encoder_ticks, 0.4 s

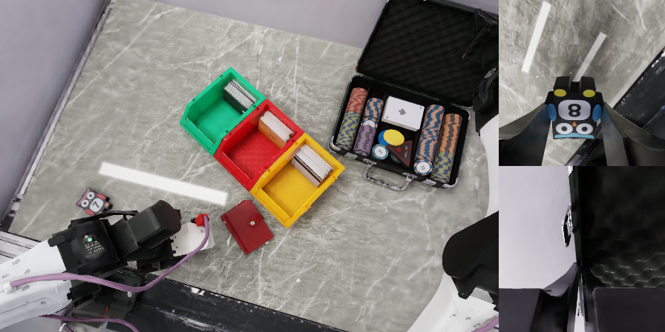R joints -4 139 122 1 0 90, 707 -326 231, 96 -8 -26, -26 2 -97, 5. L joints -46 60 32 -45 6 16, 120 178 58, 15 -29 -95, -89 -47 0, 53. Camera 143 -4 766, 26 7 -96, 27 -96 0
1998,3634,3441,2054,2049,3075,5,1521,2728,2411,1539,2115,2232,53

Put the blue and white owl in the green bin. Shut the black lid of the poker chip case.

1998,3634,3441,2055,2049,3075,0,1521,2721,2422,1517,2114,2228,13
